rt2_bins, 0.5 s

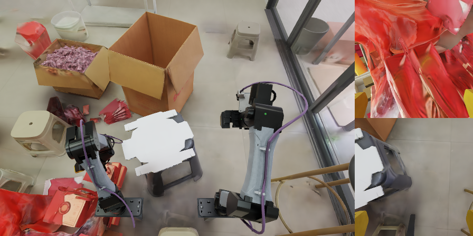R 271 -270 817, 49 1 -87, 1 -100 -1, 93. L 172 449 463, -41 75 -52, 16 -50 -85, 93. Camera -113 -43 1435, 54 1 -84, 1 -100 -1

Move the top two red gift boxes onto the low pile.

0 128 128 128 128 128 128 0 114 137 88 161 146 123 0
